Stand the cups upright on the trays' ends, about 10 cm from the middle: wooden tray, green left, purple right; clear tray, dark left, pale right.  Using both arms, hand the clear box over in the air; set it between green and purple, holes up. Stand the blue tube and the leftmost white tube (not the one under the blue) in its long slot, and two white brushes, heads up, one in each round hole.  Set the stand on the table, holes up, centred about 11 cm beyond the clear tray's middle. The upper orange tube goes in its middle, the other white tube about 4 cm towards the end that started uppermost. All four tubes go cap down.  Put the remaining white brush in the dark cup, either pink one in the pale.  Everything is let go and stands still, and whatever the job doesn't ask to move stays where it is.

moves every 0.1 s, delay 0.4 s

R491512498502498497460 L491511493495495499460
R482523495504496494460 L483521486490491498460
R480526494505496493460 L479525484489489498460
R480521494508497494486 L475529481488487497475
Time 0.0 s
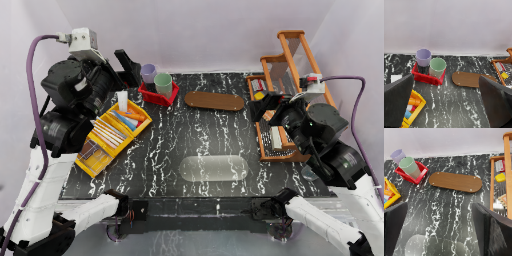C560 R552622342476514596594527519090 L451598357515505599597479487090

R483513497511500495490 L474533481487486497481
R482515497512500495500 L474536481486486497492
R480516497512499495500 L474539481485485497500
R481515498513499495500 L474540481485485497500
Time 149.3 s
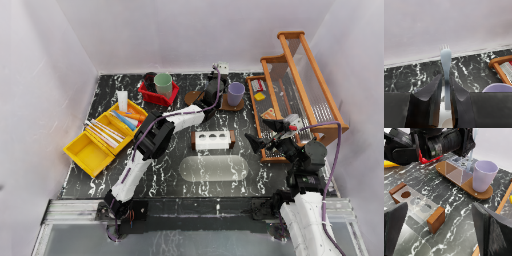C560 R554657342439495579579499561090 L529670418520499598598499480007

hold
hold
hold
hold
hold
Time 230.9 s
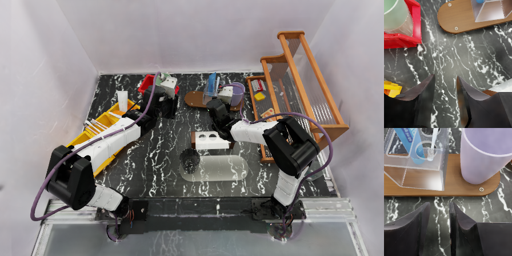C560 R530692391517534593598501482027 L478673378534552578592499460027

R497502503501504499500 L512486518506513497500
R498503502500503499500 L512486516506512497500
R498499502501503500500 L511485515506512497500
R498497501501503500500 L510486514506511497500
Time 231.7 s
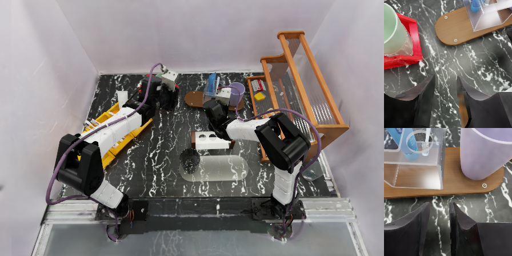C560 R530696392520536591598500478027 L479672385543551575587500450027

R499497500 L510488505505508497500
R499497500 L509489505505508497500
R499497500 L509489505505508497500
R498497500 L509489505505508497500
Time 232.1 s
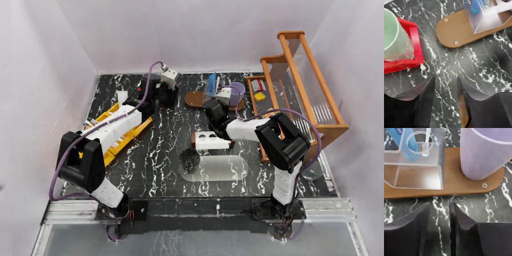C560 R530696392521536591598500478027 L479672387544551574586500449027

R499497500 L509489505505508497500
R499498500 L509489506505508497500
L509489505504507497500
L509490505504506497500
L509490504504506497500
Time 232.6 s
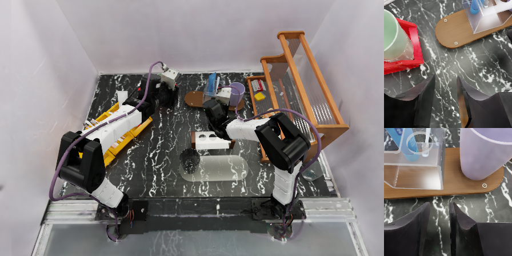C560 R529696392521535591597500477027 L479672387545551574585500448027

L508491504504506497500
L508491504504506497500
L508491504504505497500
L508491504503505498500
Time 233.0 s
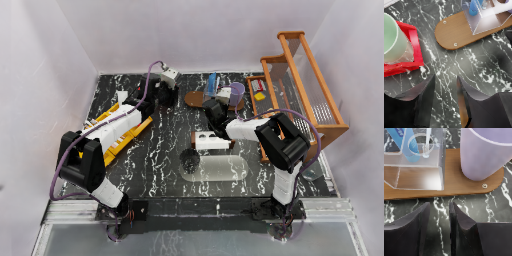C560 R529696392522535591597500477027 L479672387546550574585500447027

L508492503503505498500
L508492503503505498500
L507493503503505498500
L507493503503505498500
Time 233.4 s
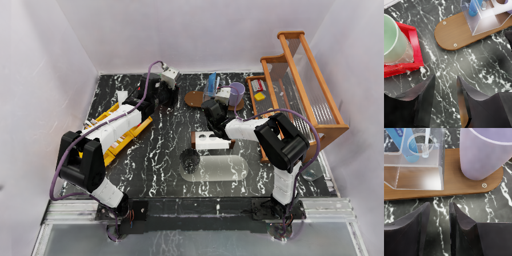C560 R529696392523535591597500476027 L479672387546550574585500447027

L507493503503505498500
L507493503503505498500
L507493502503505498500
L507493502503505498500
L505494502502504498500
L504495502502503498500
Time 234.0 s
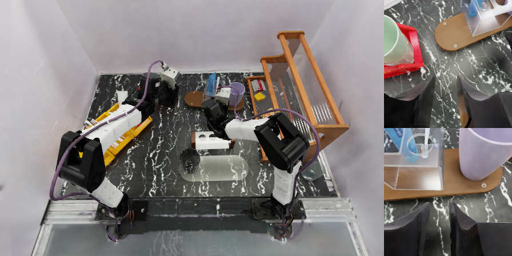C560 R529696392523535591597500476027 L480671388547549573584500446027

L503495502502502498500
L503496502
L502496502
L502497502
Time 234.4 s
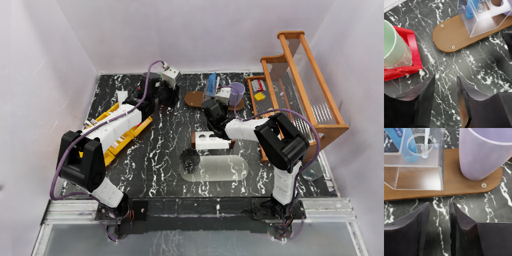C560 R529696392523535591597500476027 L481671388549548573583500444027

L502497501
L502497501
R502502508 L502497501
R504505515 L502497501
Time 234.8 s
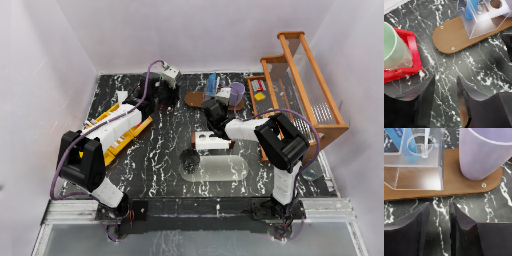C560 R529696392523535591597500476027 L481670388549547573583500444027

R506508523 L502498501
R508509527 L502498501
R510507529 L501498501
R509504530
R506501525502498501500
R504499521503497501500
R503498514502497501500
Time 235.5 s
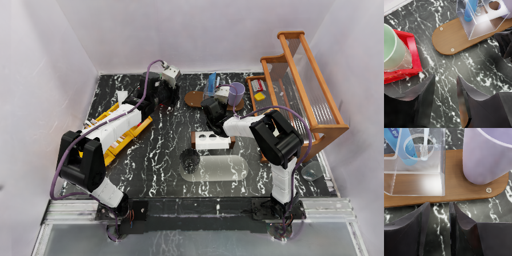C560 R531700398525536590597499474027 L481670388550547573583500443027

R501496510502497501500
R501495508502498501500
R501495507
R502495506
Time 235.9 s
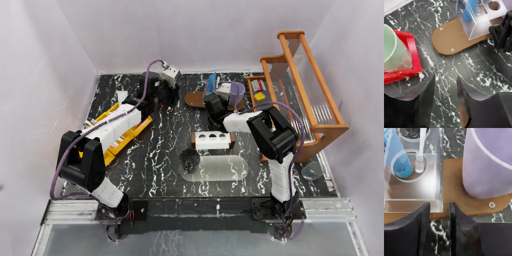C560 R532702403524536590597499474027 L481670388550546573582500443027

R502496506
R502496506502499501474
R502496506501499501474
R502496506501499501484
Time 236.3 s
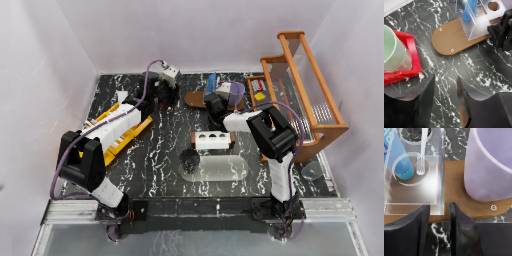C560 R532702403524535590597499475027 L481670388551546573582500443027

R502496506
R503496505
R502496505
R502496505
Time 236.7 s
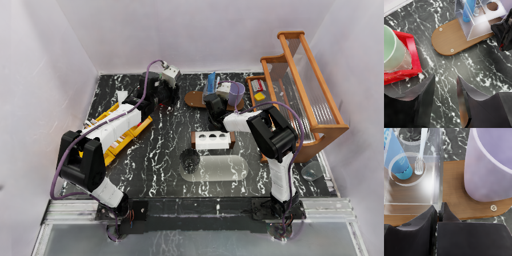C560 R532701403524535590597500475004 L481670388551546573582500443027

R502496505
R502492503
R501488501
R500486496
R499484491
R498484485
R497484479
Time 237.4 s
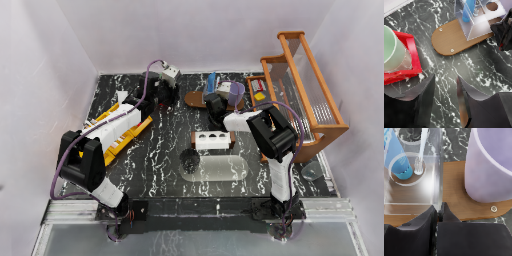C560 R532701404523536591597500475004 L481669388551546573582500443027

R497485474
R495485471
R494485471
R495484472503501501497
R497483473503502502497
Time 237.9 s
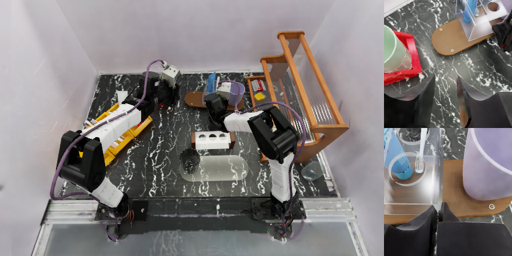C560 R531701400523537590597498476004 L481669388551546573582500443027

R498482474503502502497
R501482480504503502497
R502480482504503502497
R502480484505503502497
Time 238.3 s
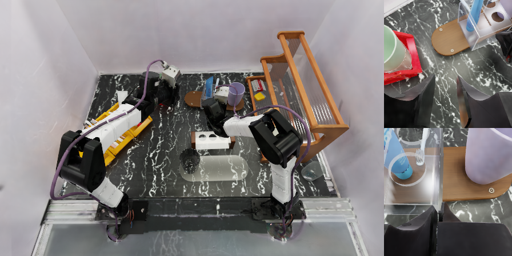C560 R529701394521537590598498478004 L481669388551546573582500443027

R502479484505503503497
R502478485505503503497
R502477486505504503497
R502477487506504503497
